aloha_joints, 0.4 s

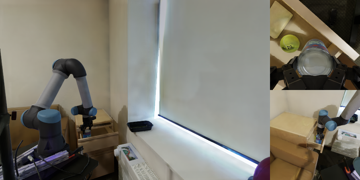R joints -175 -55 129 -164 -90 92, 437 171 -46, -1 0 -100, -100 -5 1, 71. Camera -458 -813 531, 88 45 -13, 46 -89 1
[-3.059, -0.960, 2.252, -2.855, -1.566, 1.601, 0.83]

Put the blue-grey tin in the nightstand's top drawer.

[-3.061, -0.857, 2.240, -2.950, -1.566, 1.599, 0.36]
